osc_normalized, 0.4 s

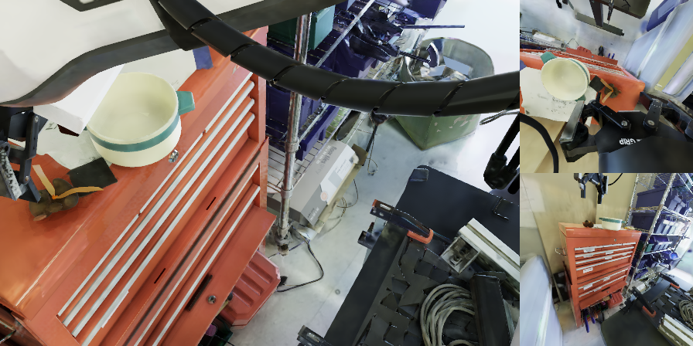R 632 235 111, 4 3 -100, -33 94 1, 83. Camera 267 393 544, 33 -50 -80, -84 -55 0

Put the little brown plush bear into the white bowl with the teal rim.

[0.048, 0.034, -0.015, 0.003, -0.009, 0.007, -0.99]
